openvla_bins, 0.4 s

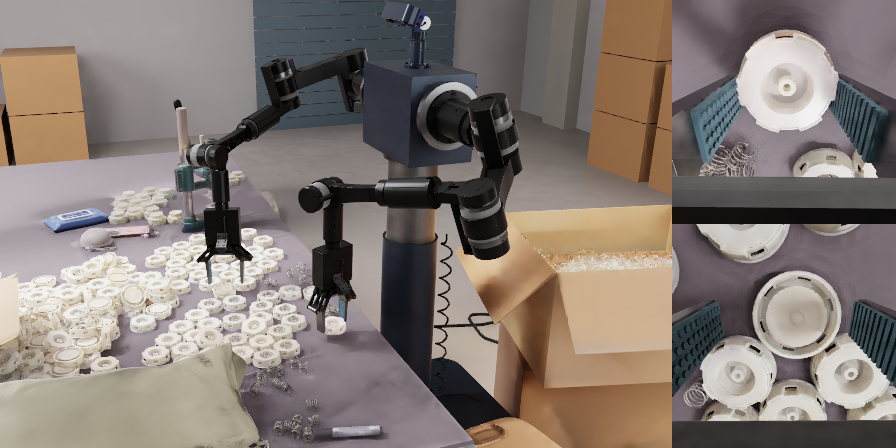R -301 160 2000, 3 98 21, -100 3 1, 80. L -10 243 1785, -1 93 37, -75 24 -61, 59. Camera 873, 0 -94 -34

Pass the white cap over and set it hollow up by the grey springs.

125 130 130 130 124 130 249 128 131 129 125 129 127 145
